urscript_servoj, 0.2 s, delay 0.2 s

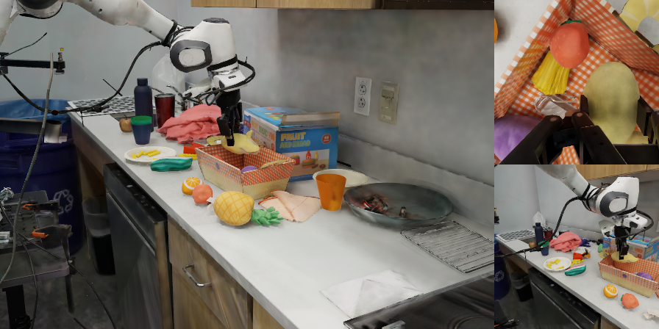R joints 11 30 -22 -97 22 133 24, 706 -89 130, 18 7 -98, 71 69 18, 46. Camera 104 -1396 508, 42 85 -30, 90 -44 0
servoj([0.1882, 0.5166, -0.3918, -1.7011, 0.3909, 2.3222, 0.4186])
rq_move(121)

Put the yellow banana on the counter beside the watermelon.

servoj([0.3600, 0.1234, -0.4549, -2.1455, 0.1615, 2.4209, 0.5837])
rq_move(239)
